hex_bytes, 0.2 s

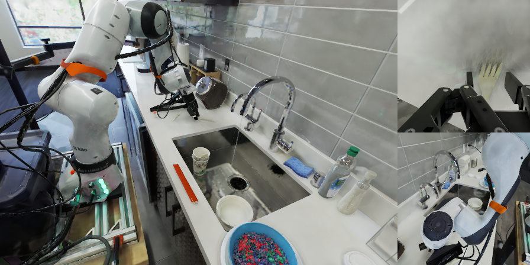R 20 589 1063, 42 90 -9, 22 -1 98, 45. Camera 774, 3 55 83, 100 -5 0

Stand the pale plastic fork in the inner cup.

7FA7FB7FE7F97FE803F31
